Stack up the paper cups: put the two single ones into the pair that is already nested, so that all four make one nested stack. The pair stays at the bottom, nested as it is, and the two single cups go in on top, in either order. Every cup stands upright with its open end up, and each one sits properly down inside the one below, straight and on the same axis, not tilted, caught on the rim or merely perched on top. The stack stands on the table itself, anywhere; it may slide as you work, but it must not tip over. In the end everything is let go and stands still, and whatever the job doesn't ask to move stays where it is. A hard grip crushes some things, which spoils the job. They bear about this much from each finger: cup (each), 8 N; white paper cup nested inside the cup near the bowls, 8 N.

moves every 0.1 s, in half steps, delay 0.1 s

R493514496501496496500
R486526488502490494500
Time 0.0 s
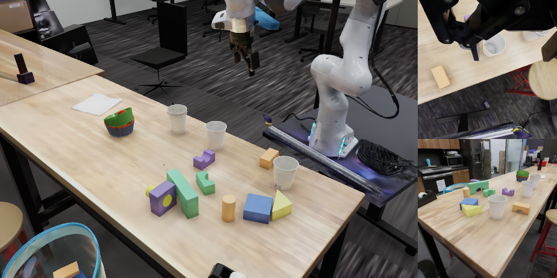C531 R532606539514595527546518413089e629538570

R469554477503478485500
R455576466505466477500
R441594459510456471500
R429602455513450466500
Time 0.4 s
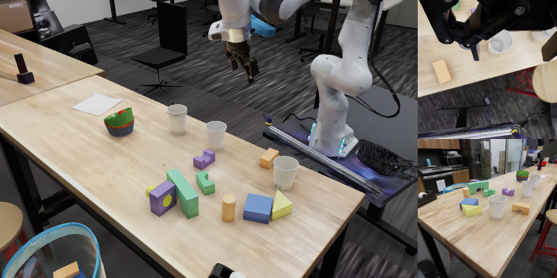C531 R529615536519593531559514421089e622539566

R420602454518446466500
R418598453520444466500
R418594453524444468500
R419592452525444469500
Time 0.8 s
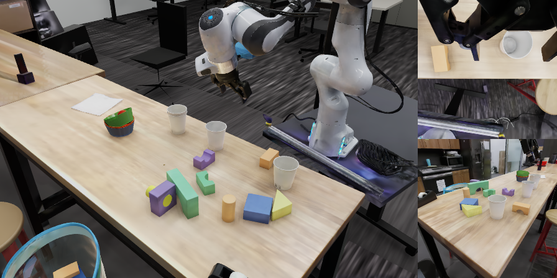C531 R521632530525586545580508441089e605542555

R419592452529446471500
R419592452531448470500
R426582456530454477500
R434572461528462480500
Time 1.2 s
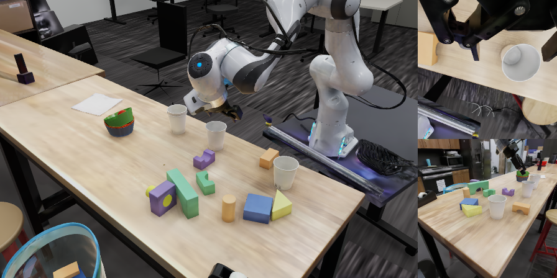C531 R511648523520575563594503466089e590550543

R448550470522474485500
R457530479517482489500
R468508486511490495500
R478492493507494497500
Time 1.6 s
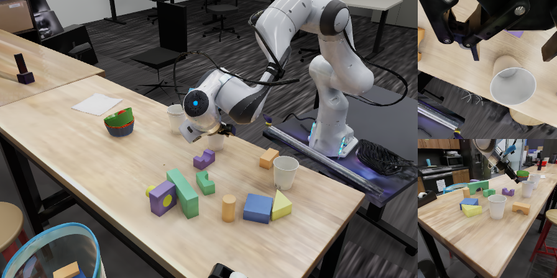C531 R506657519517568571597500477089e582558535

R486484496
R491480499
R493482500
R494484501
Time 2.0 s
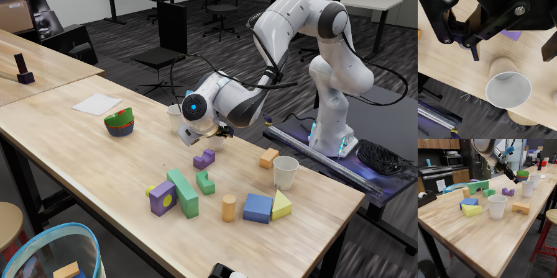C531 R505657519516568572598500478089e581559534

R496488499
R497494498
hold
hold
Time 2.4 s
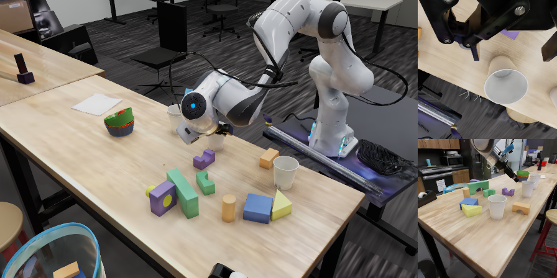C531 R504655519516567572598500478089e580559534

hold
hold
hold
hold
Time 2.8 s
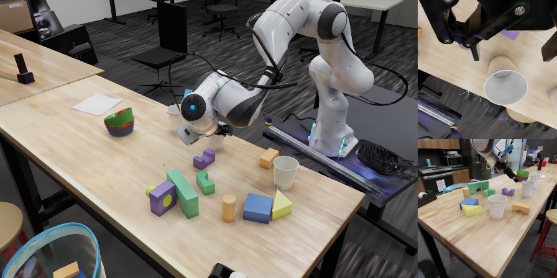C531 R504655519516567573598500479089e580560534

hold
R505518522
R510536543
R513550557
R509546549
R509542544
R508536539495500504500
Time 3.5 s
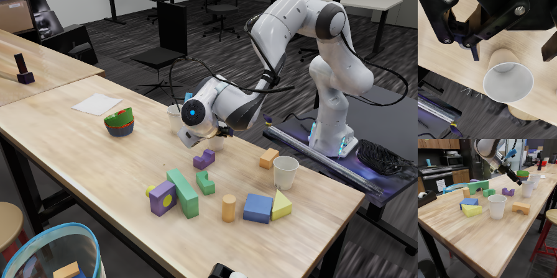C531 R505661526518565574598498478089e579560535

R510534535494500506500
R510530533494500506500
R509526530493500507500
R508522527494500508500
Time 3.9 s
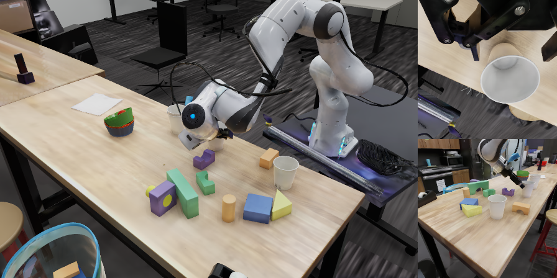C531 R506665529518564574598497478089e579560536

R510518525494500508500
R511516524494500508500
R511516524493500507500
R510514521493500507500
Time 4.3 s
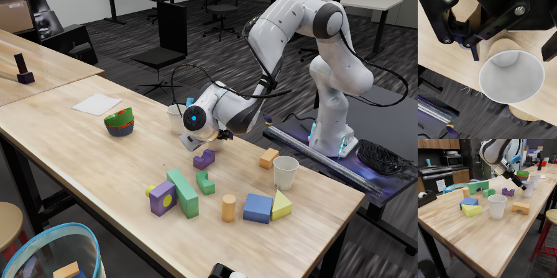C531 R506668532518564575598497479089e579560536

R508510517493500507500
R508506513493500507500
R508504510493500507500
R506502509494502508500
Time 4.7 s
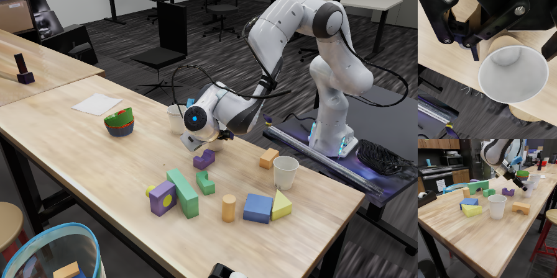C531 R507668533518564574598497479089e579559537

R506502509494502508500
R506502509496500507500
R507504507
R507504504
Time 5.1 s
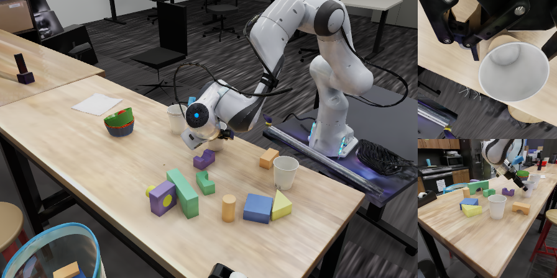C531 R507668534516567573598500479089e580558538

R503504502
hold
hold
hold
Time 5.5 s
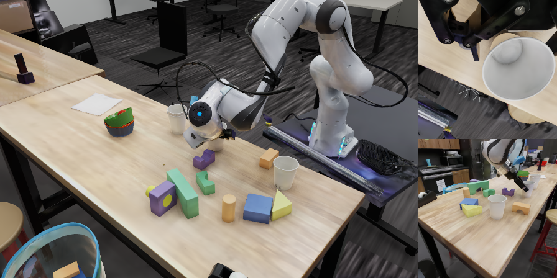C531 R508669534516567573598500479089e581557539

hold
hold
hold
hold
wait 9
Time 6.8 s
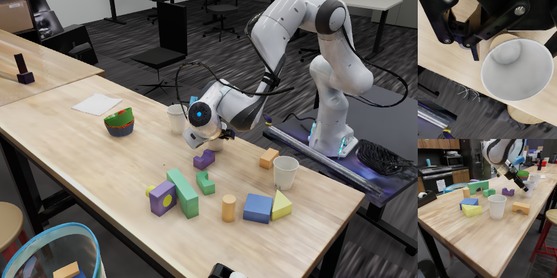C531 R507669534515567573598500479089e581557538

hold
hold
R502492501501502498487
R502490501501502498487
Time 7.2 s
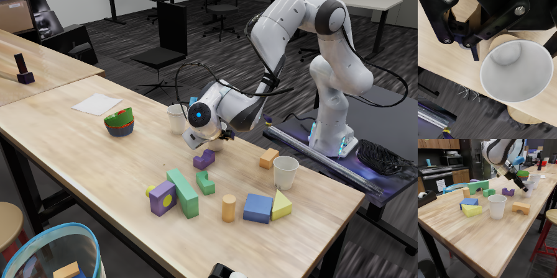C531 R507669534515567573598501479087e581557538

R503484502501502498489
R505478503
R507468504
R507460504
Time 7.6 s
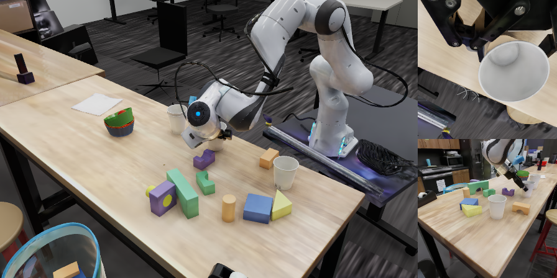C531 R506668534515567573598501478076e581557538

R509442504
R511428505
R514400504
R515378503498498496500
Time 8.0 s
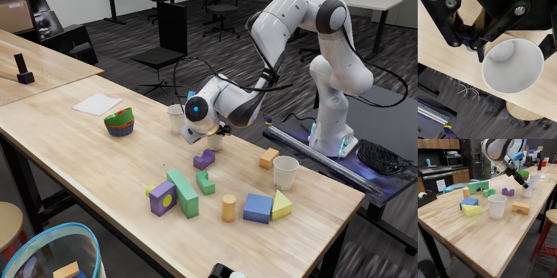C531 R505661534516566573597501478076e583555540

R505356511498496496500
R495342518498494496500
R462368547499492497500
R431402572499492497500
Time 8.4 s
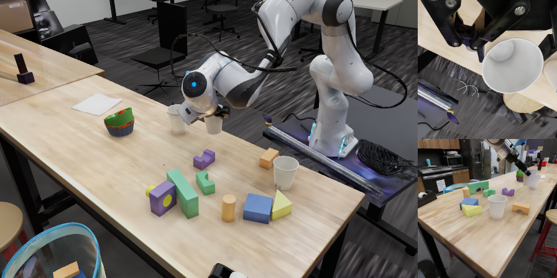C531 R502641535514567573598502480076e586552543

R406446596501492496500
R392478606500492493500
R381498601499492494500
R375508592498492496500
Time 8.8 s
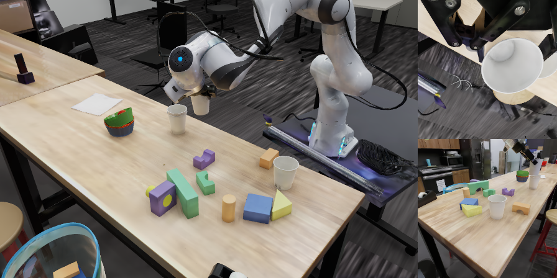C531 R488633551512567574599501483076e584552546

R391510572499492497500
R406508555499492497500
R427504534498494499500
R445502521498494499500
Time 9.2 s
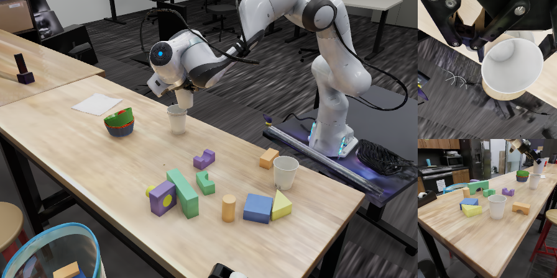C531 R474634563511566574599500485076e577557547

R463500509
R477500502
R484500499
R488500500
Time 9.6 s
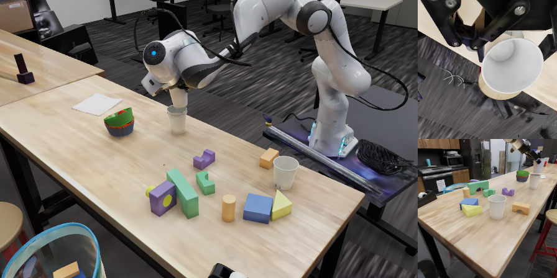C531 R471634564511566574599500485076e574559547

R491500499
R493500500
R493500500
R494500501
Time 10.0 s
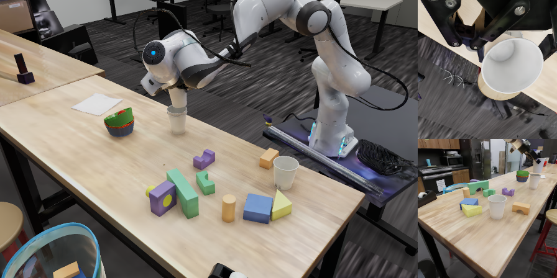C531 R470634563510567574599500487076e574559547

hold
hold
hold
hold
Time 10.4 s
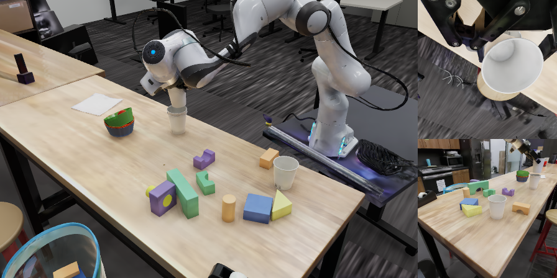C531 R469634564510567574599500487076e574559547

hold
R497504498
R492508494
R492524494
R496538495
R499556497
R504562498
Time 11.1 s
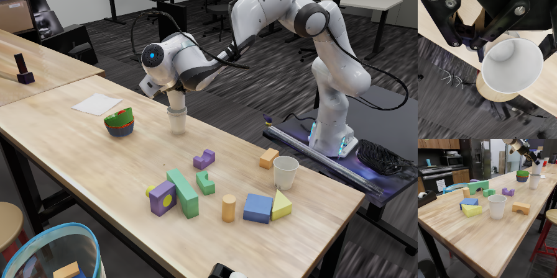C531 R468638563509567574599499488076e572561546

R507552500
R510546499
R513540499
R513534499
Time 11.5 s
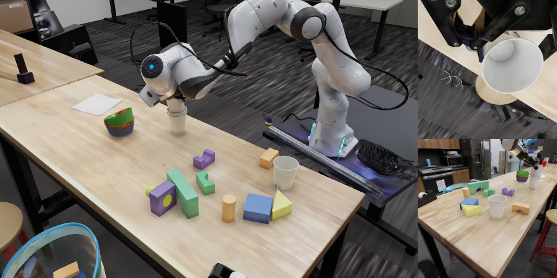C531 R467645563509566574599498489076e570563545

R514532500
R514526500
R514524500
R514522500
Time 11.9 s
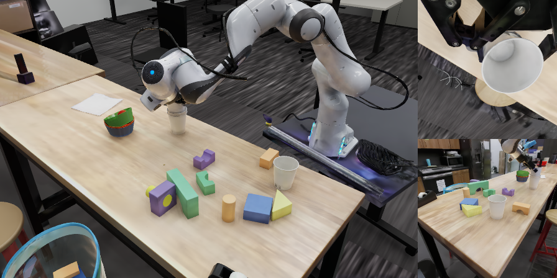C531 R468649563509566574599498489076e569564545

R513524499
R513524499
R513518499
R514512500
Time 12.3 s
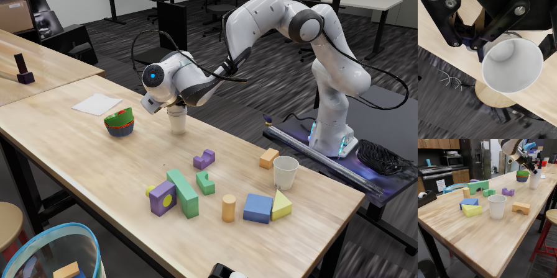C531 R468652563509566574599499489076e569564545

R514508500
R512506500
R512506500
R513506499
